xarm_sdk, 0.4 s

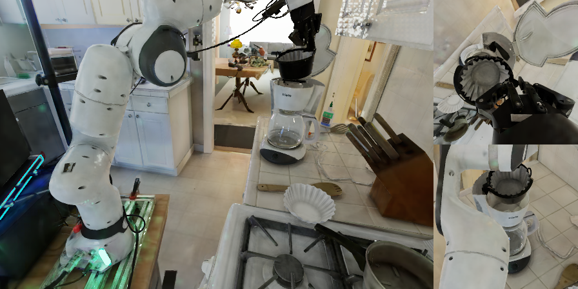R 669 362 429, 46 26 -85, 74 42 53, 23. Camera 330 -486 492, 1 88 -48, 100 -1 1
arm.set_servo_cartesian([668.9, 361.7, 429.3, 148.2, -0.1, 119.6])
arm.set_gripper_position(223)

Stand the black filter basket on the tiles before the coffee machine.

arm.set_servo_cartesian([666.6, 283.7, 433.1, 152.3, -0.1, 112.5])
arm.set_gripper_position(2)
